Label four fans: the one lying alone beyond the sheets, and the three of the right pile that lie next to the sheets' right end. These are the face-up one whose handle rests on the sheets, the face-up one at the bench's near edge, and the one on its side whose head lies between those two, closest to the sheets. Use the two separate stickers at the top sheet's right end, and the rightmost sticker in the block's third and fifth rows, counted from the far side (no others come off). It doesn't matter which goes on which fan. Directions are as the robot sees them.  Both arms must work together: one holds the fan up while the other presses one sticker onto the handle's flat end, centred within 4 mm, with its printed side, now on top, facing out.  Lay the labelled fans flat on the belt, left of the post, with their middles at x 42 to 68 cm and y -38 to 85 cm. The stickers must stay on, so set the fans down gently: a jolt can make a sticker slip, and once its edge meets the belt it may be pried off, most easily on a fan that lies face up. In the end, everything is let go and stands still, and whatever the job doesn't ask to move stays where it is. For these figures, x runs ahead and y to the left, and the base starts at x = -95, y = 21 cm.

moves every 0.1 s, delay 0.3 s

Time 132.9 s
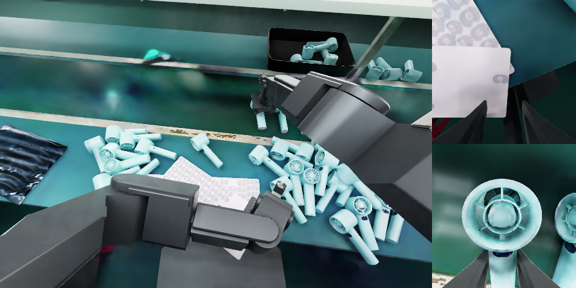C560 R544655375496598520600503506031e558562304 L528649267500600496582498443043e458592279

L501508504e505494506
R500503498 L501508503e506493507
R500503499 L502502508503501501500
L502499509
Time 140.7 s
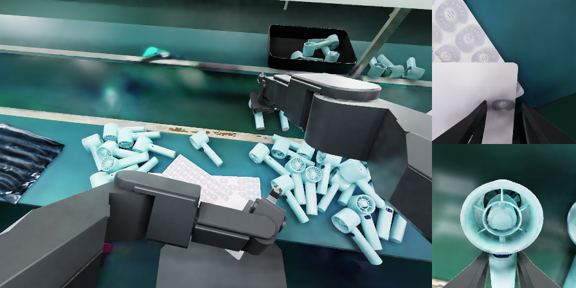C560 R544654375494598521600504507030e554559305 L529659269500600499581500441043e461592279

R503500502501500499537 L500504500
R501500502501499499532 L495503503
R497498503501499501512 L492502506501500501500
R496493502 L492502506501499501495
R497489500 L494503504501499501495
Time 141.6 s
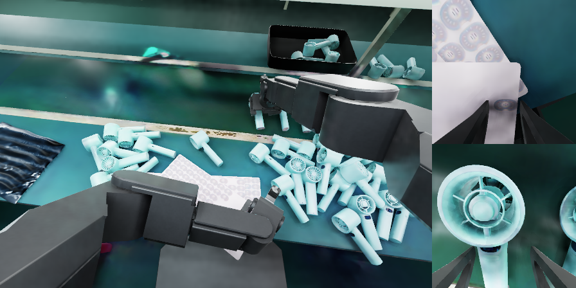C560 R547654373498598520600501504066e563559305 L528659269500600499581500441037e459592280

R491487476501497501492 L501501503500500500494
R493489472501497500492 L502499505500500500494
R492493472501496500490 L505492507500500500494
R491496474501496500495 L506486509501500500495
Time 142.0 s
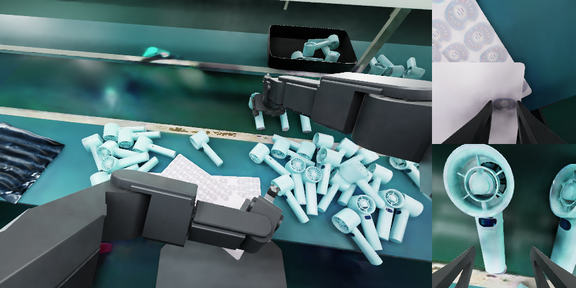C560 R548650368499598520600500503066e575557304 L527659270499600500581500441030e459591280

R493504481 L508475508502500498495
R495510489e503512494 L509467503502500496507
R500508496e500510496 L508467502505498491500
R499505498 L505472504508495488500e488498504
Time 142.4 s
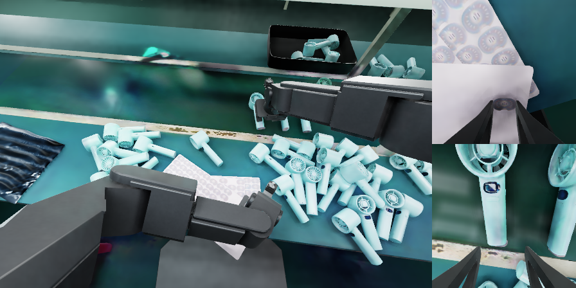C560 R547647358500598522600499505052e586556301 L525657272496600499582503443027e459590282

R499499503 L497478502508492487500e478506494
R499498504 L496479502508491486500
R499498504 L497480500507490484500
R499498504 L496483494506490485500
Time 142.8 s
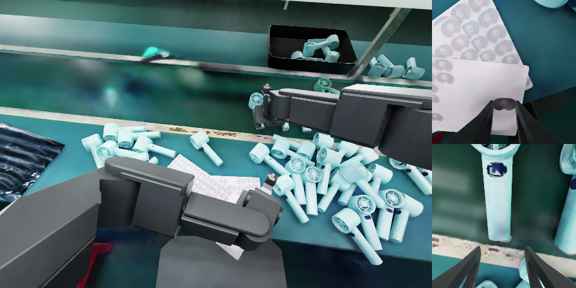C560 R546650356500598522600498507052e587559299 L525647275505599510586500449027e456588284

R500499503 L496482497507489485500
L498481500508490485500e476524459
L496482499507490485500e477525452
L494486496505488485500
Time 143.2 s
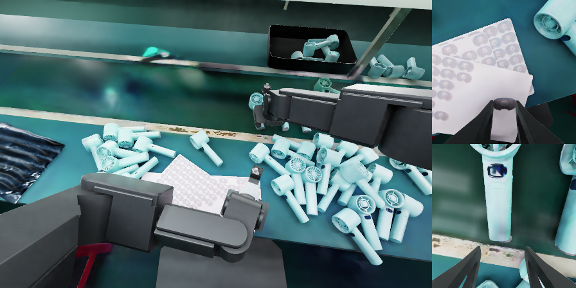C560 R546649356500598522600499507052e587559299 L521640279520594526592491462027e445593277

L493483501507488485500
L495480504508489485500
L493481503508489486500
L493482502508488485500e490514443
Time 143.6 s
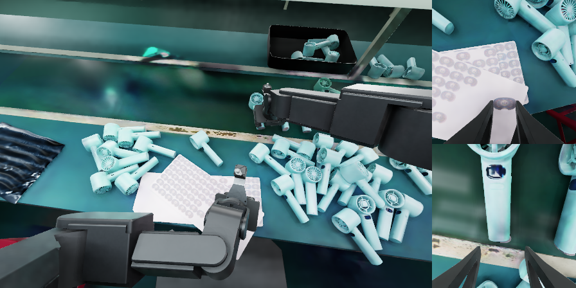C560 R546649356500598522600499507052e587559299 L518634281532585543594478474027e435600260

L492483502507488485500e493512442
L490484502506487486500
L490482506508488486500
L490481507509488485500
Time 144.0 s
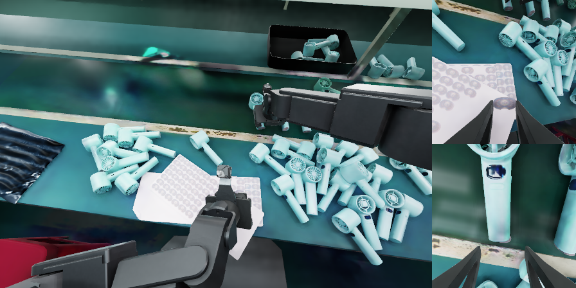C560 R546649356500598522600499507052e587559299 L516627284539570560591463483027e430604242

L489484505508487486500
L488484505508487487500
L491483505508488486500
L490482506509488485500
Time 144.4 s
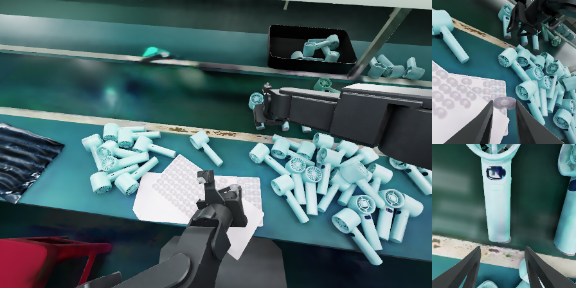C560 R546649356500598522600499507052e587558299 L512620287540553574585448492027e427606224

L492483506508488486500
L494486506506489489500
L497489504504492490500
L499495502502495494500
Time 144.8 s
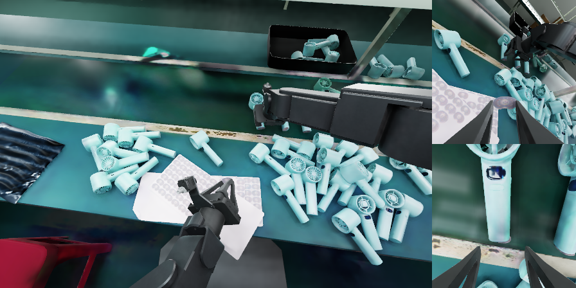C560 R546649356500598522600499507052e587558299 L507614289535536586576435496027e426605212

L498497502501495495500
L499494503503495493500
L498494503503494493500
L497498502502494494500
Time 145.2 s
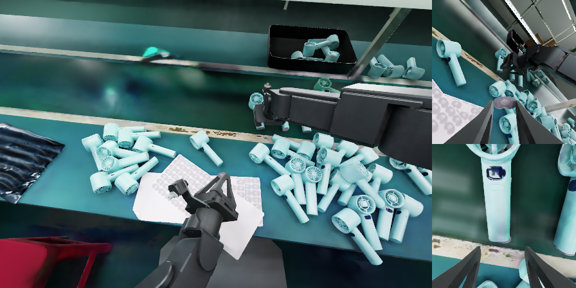C560 R546649356500598522600499507052e587558299 L505610291531526591569428497027e428604206

L499498502502494494500
L500501501500496496500
L502503500499498497500
L501503500
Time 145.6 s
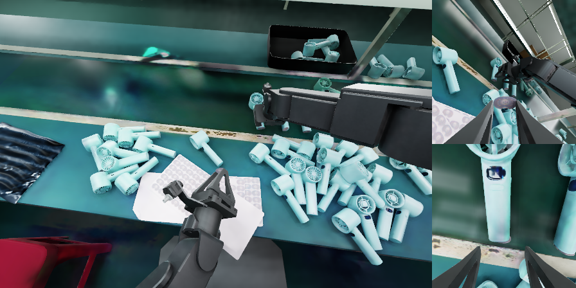C560 R546649356500598522600499507052e587558299 L503606292527518595564423497027e429604204

L501504499
L501504499
L502504499
L502503500
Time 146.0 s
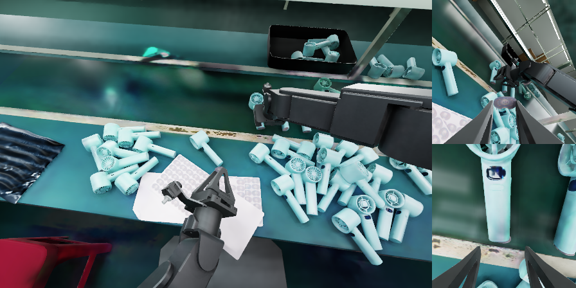C560 R546649356500598522600499507052e587558299 L503606293526516595562422497027e430604203

L501502500
L500502500
hold
hold
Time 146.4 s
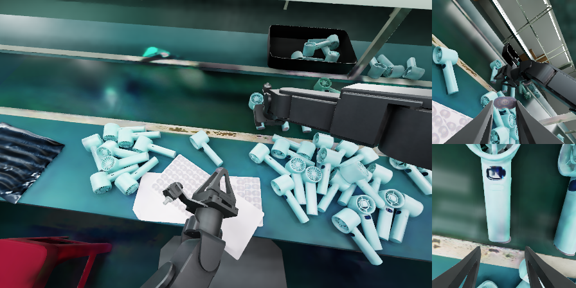C560 R546649356500598522600499507052e587558299 L503606293525517595561421498027e431604202

hold
R498506500499499500500
R496511500
R496514500499499500500
R490516497
R492514495
R495515493
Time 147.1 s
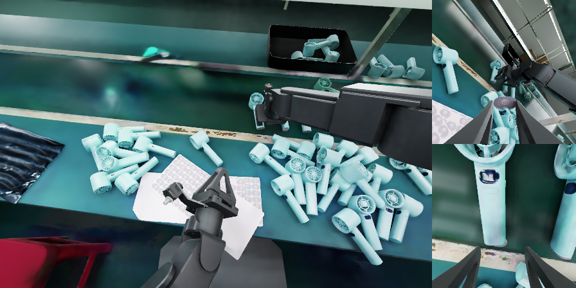C560 R548650358500598522600499507052e586559300 L503606293525517595561421498027e431604202

R496515494
R495514494
R493515494
R493515494
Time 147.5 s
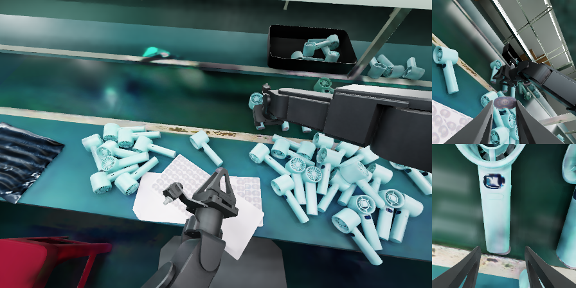C560 R547652359499598522600499507052e584560300 L503606293525517595561421498027e431604202

R495515494
R495512493
R495510493
R494508493
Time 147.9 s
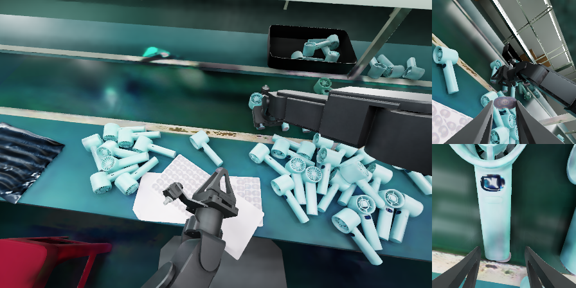C560 R547655359499598522600499507052e582561300 L503606293525517595561421498027e431604202

R493508493
R493508493
R493508493
R494507494
R498504497
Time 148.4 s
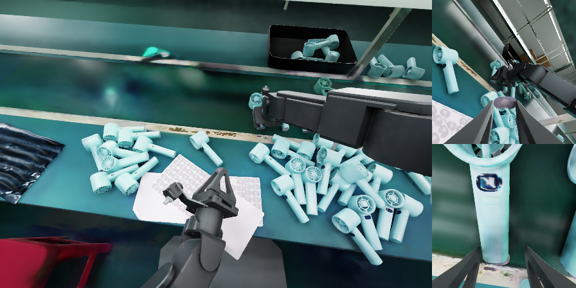C560 R547656359500598522600499507052e581561300 L503606293525517595561421498027e431604202

R500502499
hold
hold
hold
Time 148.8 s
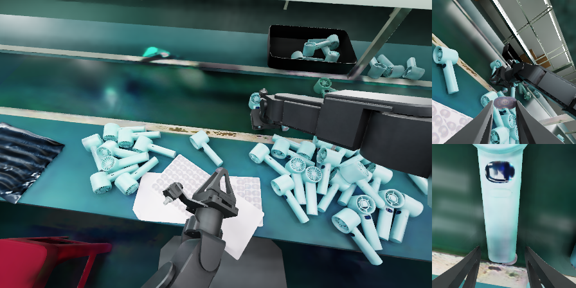C560 R545657358499598521600499508052e580562300 L503606293525517595561421498027e431604202

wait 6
R500501500500499500495
R500501500500499500495
R501502500500500500495
R501501500500500500495
R501501500500500500495
R501501500500500500495
R502502500500500500495
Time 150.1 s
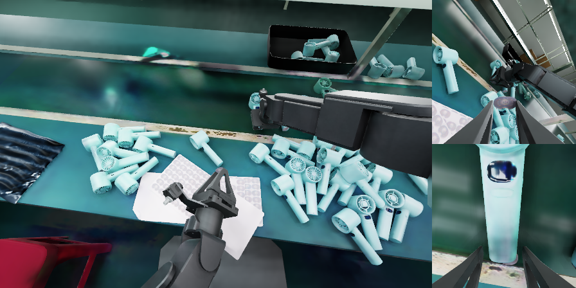C560 R545657358499598521600500508045e580562300 L503606293525517595561421498027e431604202

R501502500500500500495
R501501500500500500495
R500501500500500500495
R500501500500500500495
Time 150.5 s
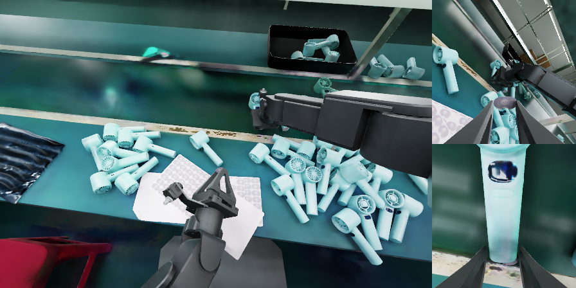C560 R545657358498598521600500508037e580562300 L503606293525517595561421498027e431604202

R500502500500500500495
R500502500500500500495
R500501500500500500495
R500501500500500500495
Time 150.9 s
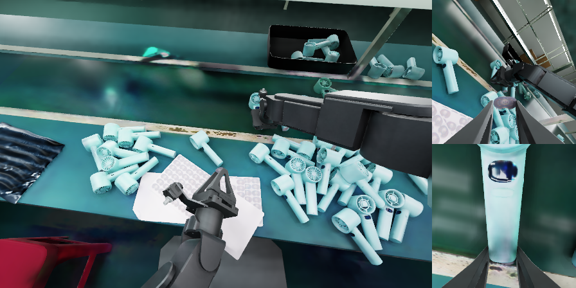C560 R545657358498598521600500508031e580562300 L503606293525517595561421498027e431604202

R500501500500500500508
hold
hold
hold
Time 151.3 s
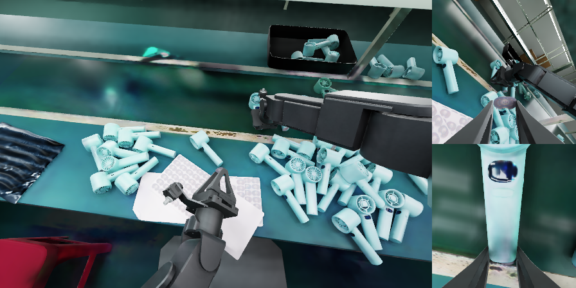C560 R545657358498598521600500508031e580562300 L503606293525517595561421498027e431604202

R500501500500500500524
R500502500500500500524
R500502500500500500515
hold
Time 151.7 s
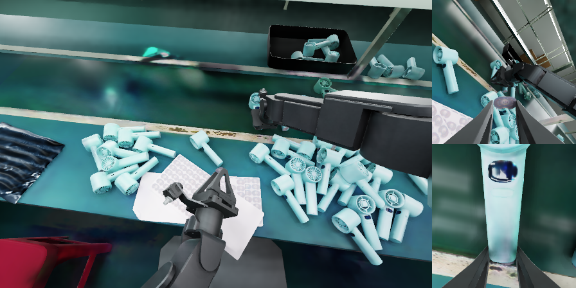C560 R545657358498598521600500508035e580562300 L503606293525517595561421498027e431604202

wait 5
R500492498
R501483497
R499466496
R502452499
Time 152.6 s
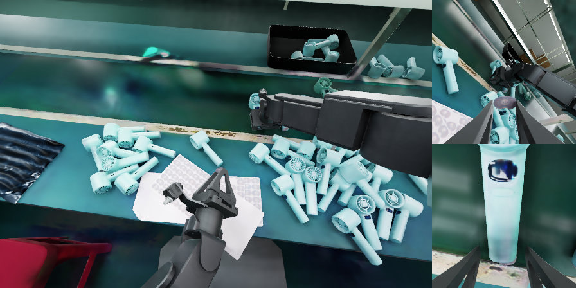C560 R545657358498598521600500508053e580562300 L503606293525517595561421498027e431604202

R489451495504494503500
R476459486505489505500
R467475476504486505496
R467485474504486505500e511505493
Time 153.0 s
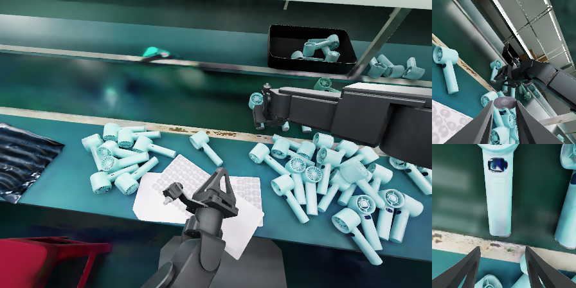C560 R546646355500598520600499507053e588558299 L503606293525517595561421498027e431604202

R470489476505487505500e509508492
R483496481502494505500
R484496482502493503500
R481493483504490503500
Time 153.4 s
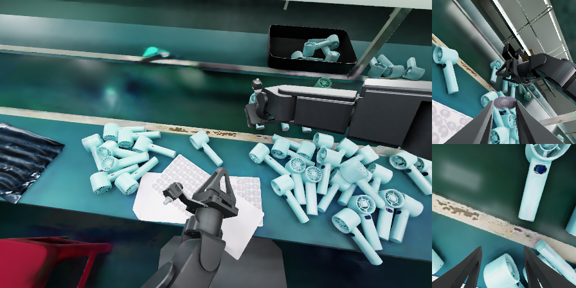C560 R536637349492596526597502523050e593555299 L503606293525517595561421498027e431604202

R473492476504488505500
R484496481502492503500
R485497480502492502493
R481495480504490503493
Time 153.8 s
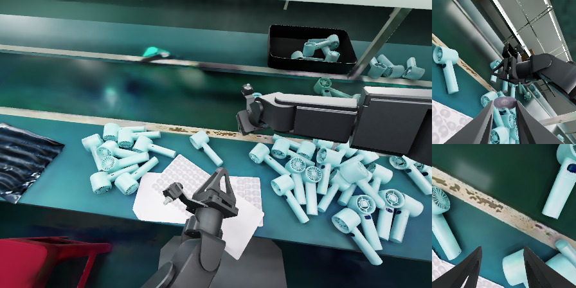C560 R525634341482594529593507535050e594557297 L503606293525517595561421498027e431604202

R473494473503488505500
R482497481502492503500
R480497482502492503500
R475495481504490503500
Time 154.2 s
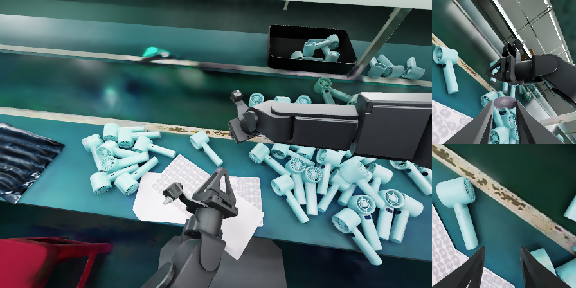C560 R517633334475592530588509547042e594558297 L503606293525517595561421498027e431604202

R470496475503488504500e492512498
R475498480501492504500e493511498
R480505489499496503500
R482507500501496502500
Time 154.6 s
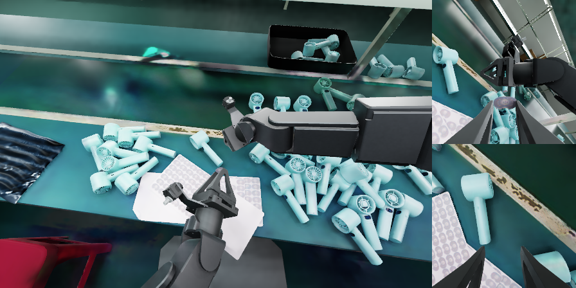C560 R511632328469590532582508557042e593559296 L503606293525517595561421498027e431604202

R482509502502497502500
R489510502
R495512501
R495510504
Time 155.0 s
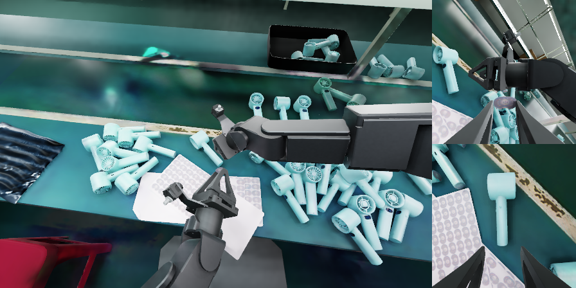C560 R504633324463588530577511563042e590562296 L503606293525517595561421498027e431604202

R494509504
R494508504
R494509503
R494509504
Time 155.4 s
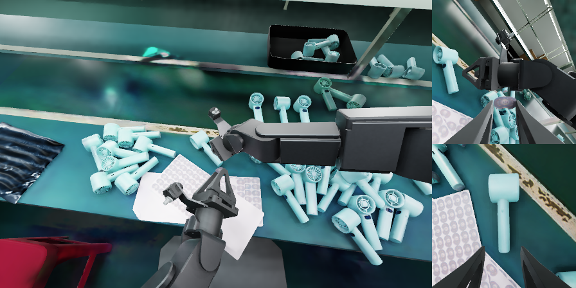C560 R502636324463588530577511563042e588564296 L503606293525517595561421498027e431604202

R495507502
R496504501
R497502501
R497501501
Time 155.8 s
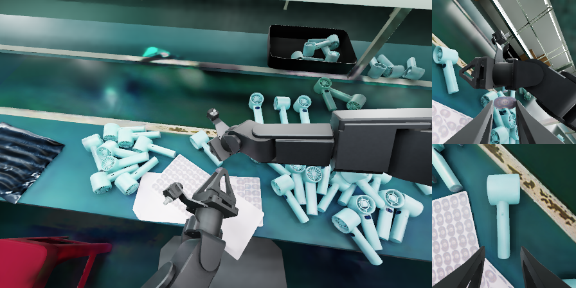C560 R501639325463588530577511563042e586565296 L503606293525517595561421498027e431604202

R497501500
hold
hold
hold
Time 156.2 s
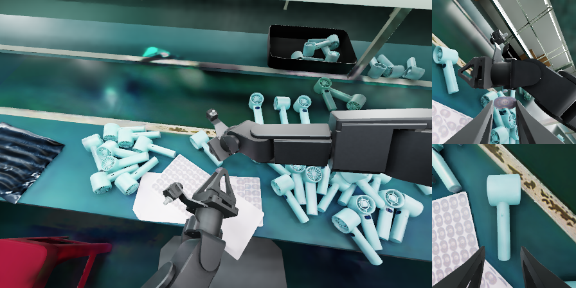C560 R501639326463588530577511563042e585565296 L503606293525517595561421498027e431604202

hold
R496510503502499497505
R492520506504498495505
R489523506504498495508
R492522505503499496505
R498520506502500497500
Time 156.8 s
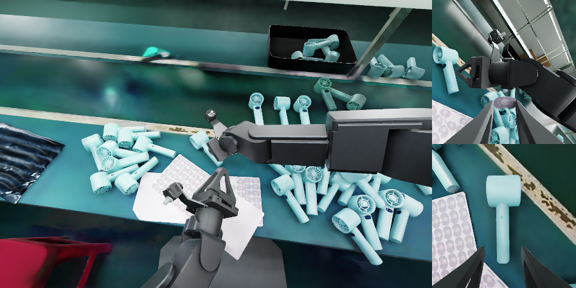C560 R500641327464588532576507565045e583566296 L503606293525517595561421498027e431604202

R499518506501501497500
R499517506
R496516506
R497516506
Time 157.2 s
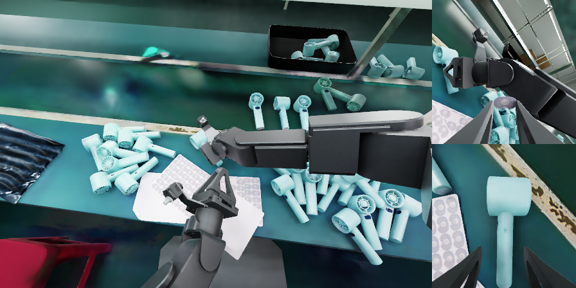C560 R496649329468588535575501566050e575569297 L503606293525517595561421498027e431604202

R498516506
R499510503
R501505501
R501502500
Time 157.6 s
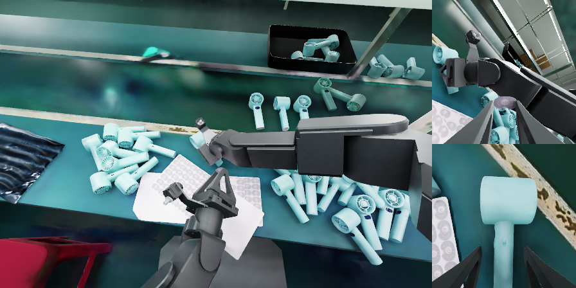C560 R494653331469588535575500566050e571571297 L503606293525517595561421498027e431604202

R501502500
R501502500500500500460
R501502500500500500460
R501502499500500500464
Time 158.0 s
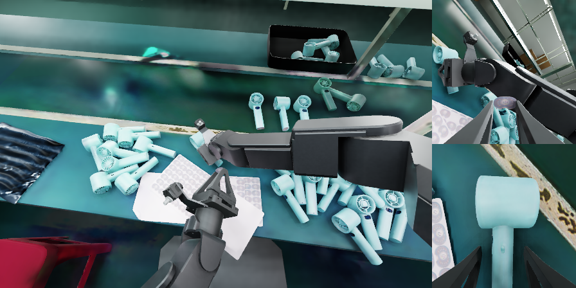C560 R494655332469588536575500566050e569571297 L503606293525517595561421498027e431604202

R501502500500501500479
R501502499499500500479
R501502499500500500479
hold
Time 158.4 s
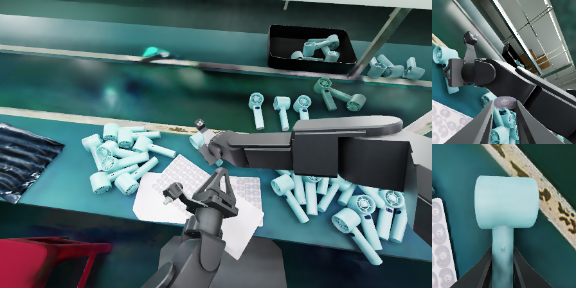C560 R494655332469588536575500566022e569571297 L503606293525517595561421498027e431604202

hold
R501493499
R501484500499500501490
R498470500497500504490e518493502
R501458505497501507490e526489503
R501462512500501507490
R504467508498505507490
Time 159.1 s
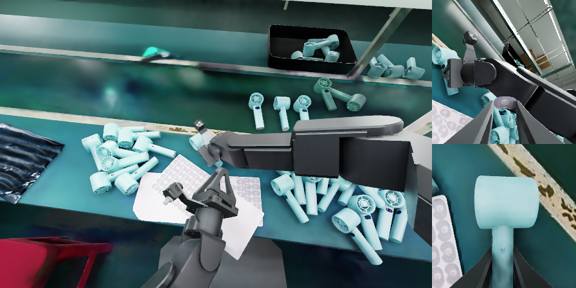C560 R494654329470590532575502566022e570571297 L503606293525517595561421498027e431604202

R505469503495509509490
R509471500494513511490
R514477499494516510490
R513483494494516509490
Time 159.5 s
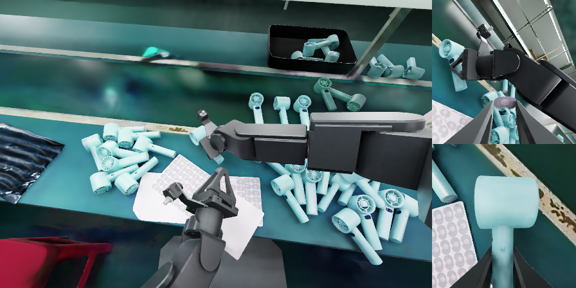C560 R494643329465589529578511561022e577569296 L503606293525517595561421498027e431604202

R511482493494516510490
R510479496494516510490e519516480
R512478497495516510490
R512479497495516510490
